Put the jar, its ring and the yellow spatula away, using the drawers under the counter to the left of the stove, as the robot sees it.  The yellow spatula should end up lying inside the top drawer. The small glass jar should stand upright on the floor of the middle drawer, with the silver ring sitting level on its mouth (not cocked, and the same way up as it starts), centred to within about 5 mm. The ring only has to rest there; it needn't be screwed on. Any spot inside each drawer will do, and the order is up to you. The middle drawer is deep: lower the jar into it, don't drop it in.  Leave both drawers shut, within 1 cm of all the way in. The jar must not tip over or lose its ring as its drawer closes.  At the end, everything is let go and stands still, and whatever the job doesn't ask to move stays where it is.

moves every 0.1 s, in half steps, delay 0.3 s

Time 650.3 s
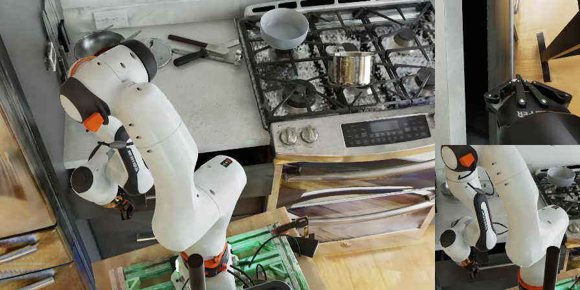C552 R440867481526590535513533407001e449699451

R486518580519500501500
R485518578519498501500
R486518574517498502500
R489516567516498500500
R491516558514498498500
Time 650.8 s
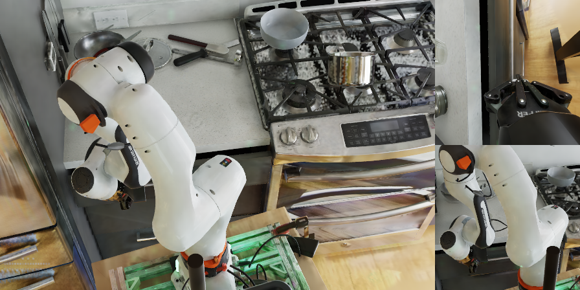C552 R438867494524585548512546412001e447702452

R492516550512498499500
R493516543510498499500
R496518540508500498500
R496518538508500498500
R496516538508498498500
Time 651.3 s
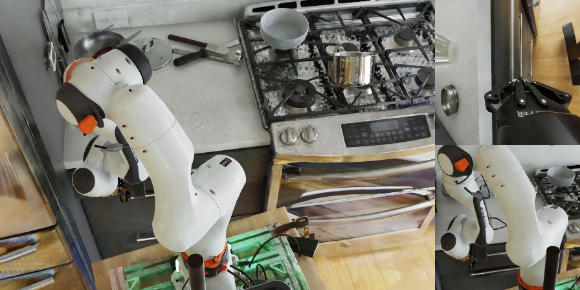C552 R436867502523581554512553416001e446704453

R498516538506498498500
R498516532
R499516527
R500516523
R499516521
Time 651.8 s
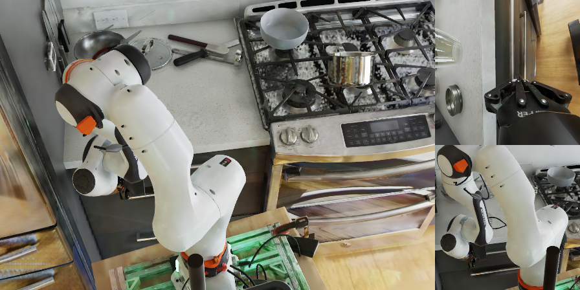C552 R436867506522579557511557418001e445706453

R500516516
R501514512
R502510506
R501504504
R499496502
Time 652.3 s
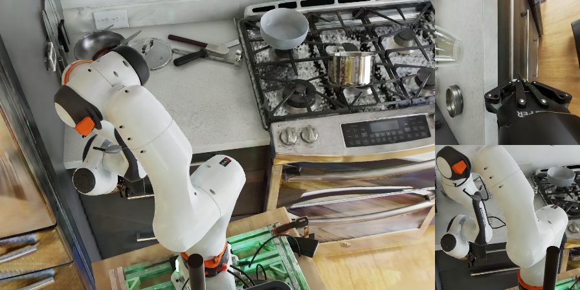C552 R435869508522578559512557419001e444707454

R498492501
R499490498
R499490498
R499490498
R499490498
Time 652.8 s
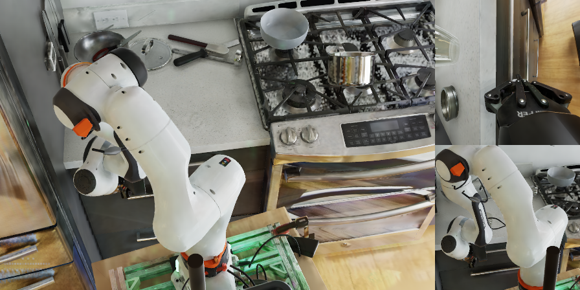C552 R436871509523578558512557419001e443709455

R499490498
R499490498
R499490498
R499492498
R504492476502500499526
R507492455502500499526
R510496435504500499523
R511502423504500499513
R507532424
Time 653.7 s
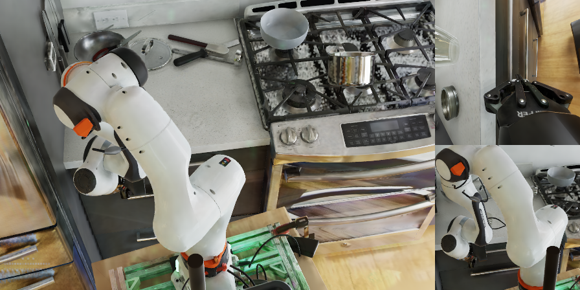C552 R436870508522579558512557418008e443708454

R506564428
R498592455
R494614477
R493612489499500496500
R492618500
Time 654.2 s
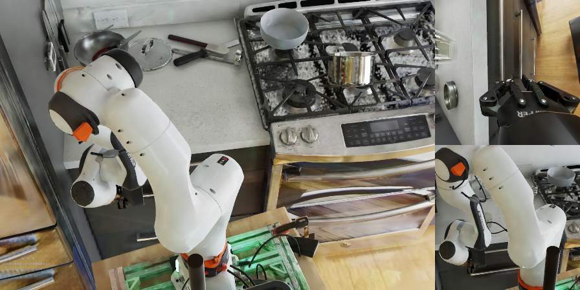C552 R434870499521577560511559420027e441707450

R495616503
R495612503
R499598498
R506588498
R512578499
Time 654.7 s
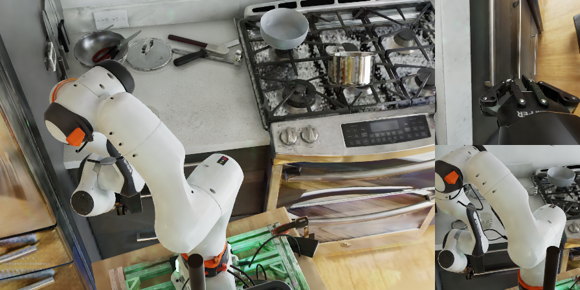C552 R432881502521576561512560421027e436718453

R514572498
R515566494495502497500
R516564492495502497500
R517562487493502498500e501552529
R517562487493502498500e503550528
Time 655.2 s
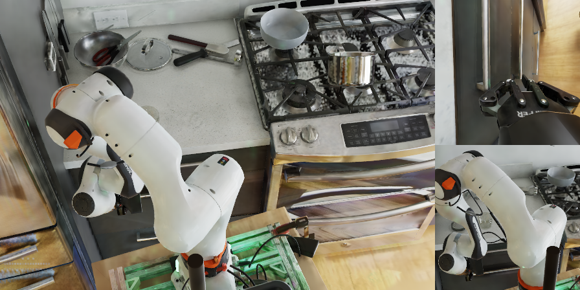C552 R430888506521576562512561422027e434725456

R519562487493502498500
R516560483493502498500
R514554484493502498500
R512550482495502497500
R512546482495502497500
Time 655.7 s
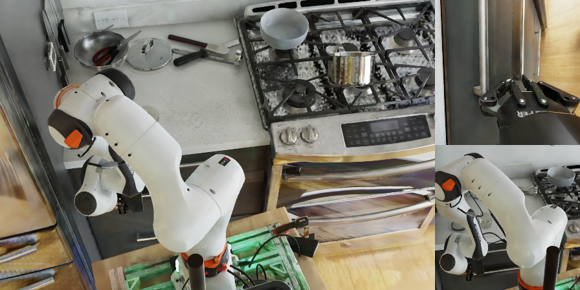C552 R431890509521576562512561422027e434728458

R512546482495502497500
R512544482495502497500
R514542482495502497500
R512534482
R507520486
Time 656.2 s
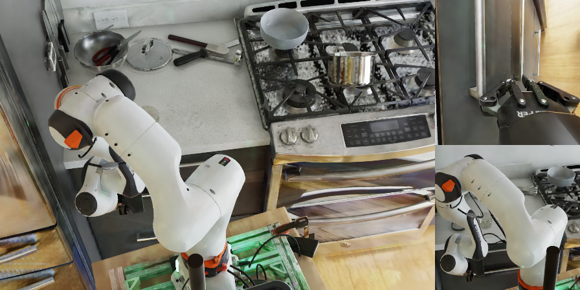C552 R431892509521576562512561421026e434730459

R500506492
R497496497
R498490499
R500490500
R500490500
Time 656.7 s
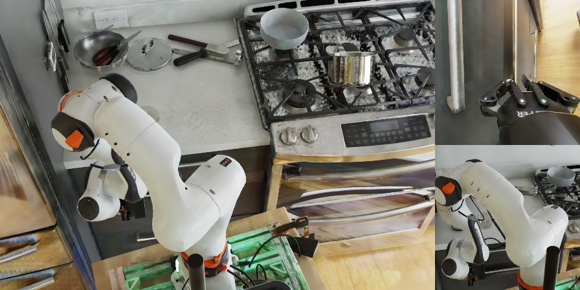C552 R433898507522577560512559420026e434734461

R500490500
R500490500
R502490499
R503492497
R505494497
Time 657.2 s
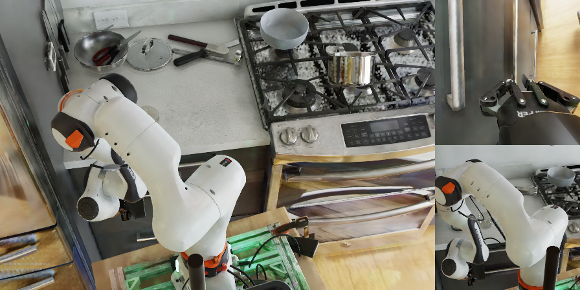C552 R432898507522577560512559420026e434734461

R505496497
R505498497
hold
hold
hold
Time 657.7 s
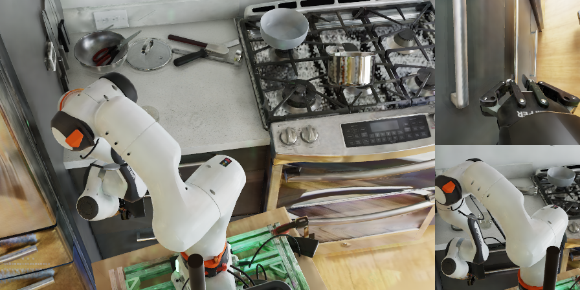C552 R432897507522577560512559420026e435733461

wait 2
R503512512
R507522519
R507524519
R506532521
R504540522
R502544522
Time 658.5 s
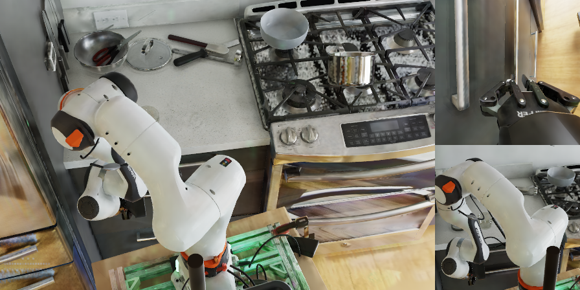C552 R433897507523577560512559420026e435733461

R501540518
R501540518
R501540518
R501540518
R501542518
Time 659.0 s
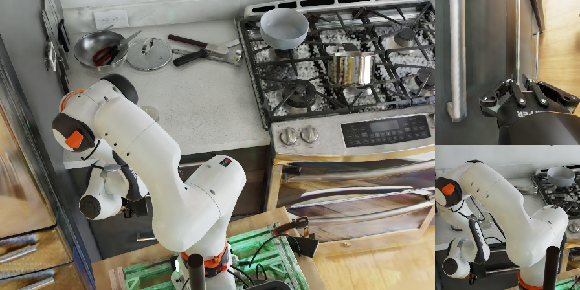C552 R435899510524576561512560421026e435736462

R500540516
R499536513
R498532509
R498528507
R498526507
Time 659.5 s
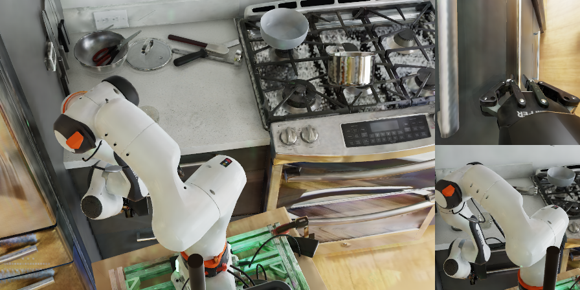C552 R435901512524575561512560421026e435738463

R499524504
R498520501
R498512499
R497504497
R495498497
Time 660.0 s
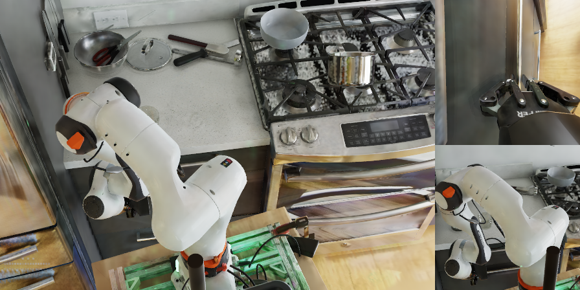C552 R435903513523576561513560421026e435740464

R497496497
R498496499
R499496498
R499496498
R499496498
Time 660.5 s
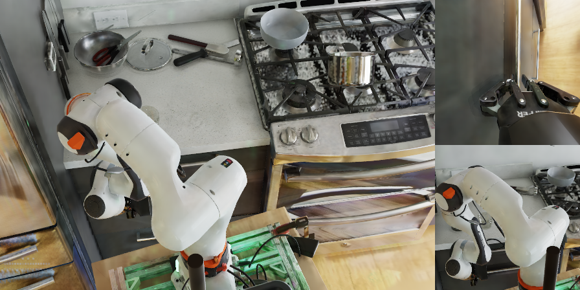C552 R435905513522577560513559420026e435742464

R499496498
R499496498
R499496498
R499496498501502502474
R499496498500502500474
R499496498500500500477
R501496498500500500487
R501496498500500500487
R501496498500500500487
R501496498
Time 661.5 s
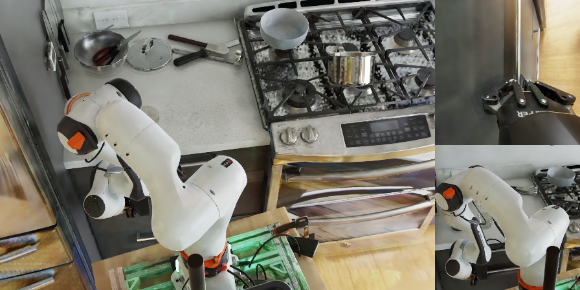C552 R435905513522577560512559420013e435742464

R501496498
R501496498
R501496498
R504496470491500498490
R508498444482500496490
R514498418474500496490
R516498396467500494490
R519498383463500493490
R519498377461502492490
R519498377461502492490
R518498381461502492490
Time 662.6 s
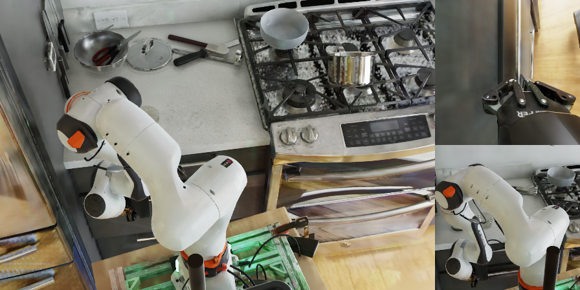C552 R436905506522581554513553416013e436740464

R518500386461502492490
R517500392461502494490
R516500395463502493490
R516500396463502493490
R516500396463502493490e527494526
